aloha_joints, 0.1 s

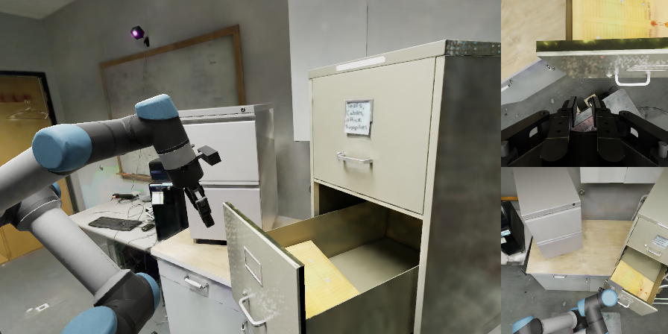R joints -250 -132 110 -80 -78 -37, 253 -151 424, 27 -11 -96, -53 -85 -5, 20. Camera -190 -596 690, 80 55 -23, 55 -83 -8
[-4.366, -2.297, 1.920, -1.394, -1.357, -0.642, 0.23]

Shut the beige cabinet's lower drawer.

[-4.401, -2.362, 1.985, -1.444, -1.322, -0.691, 0.24]
